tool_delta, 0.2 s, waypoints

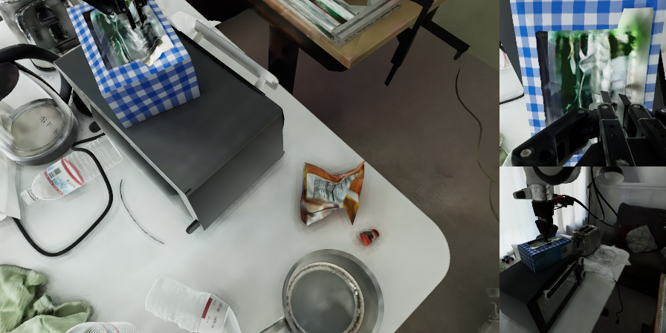R -169 319 396, 0 100 -1, 89 1 46, 11. Camera 610, -1 89 45, 100 2 0

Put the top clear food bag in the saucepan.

R502502446499500500489
